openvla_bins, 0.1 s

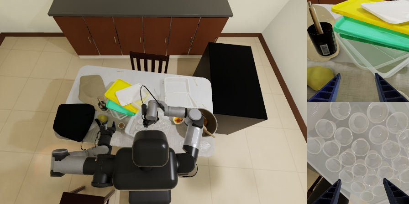R -22 188 1139, -10 45 89, 87 -40 29, 64. L -367 168 1189, 1 -72 70, 100 1 0, 54. Camera 1271, 2 -41 -91

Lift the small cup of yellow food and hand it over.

128 128 128 128 128 128 159 134 135 131 131 138 147 150
